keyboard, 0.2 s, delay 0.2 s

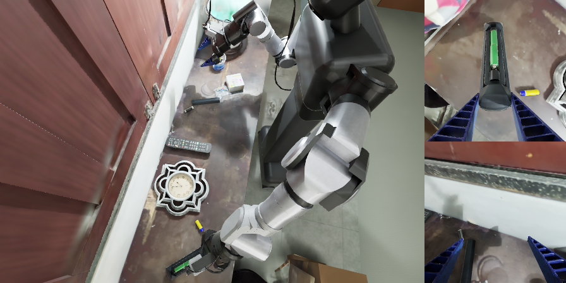R -54 748 754, -83 54 -12, -13 2 99, 103. L -23 843 -72, -42 88 -22, -50 -2 87, 49. Camera 964, 0 92 39, 100 0 0

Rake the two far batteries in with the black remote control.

L> d10 r10 w24 i2 q5 l3 x11
